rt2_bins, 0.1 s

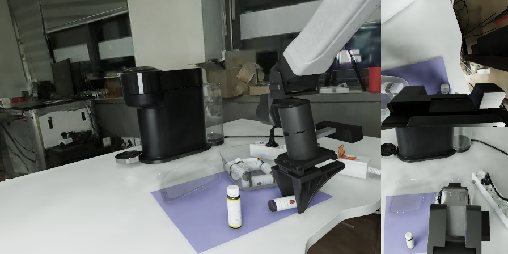R 393 -67 17, -9 -17 -98, -97 24 5, 42. Camera 71 313 294, 87 -45 -22, -47 -88 -9

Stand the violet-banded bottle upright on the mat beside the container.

0 128 129 126 136 126 128 111
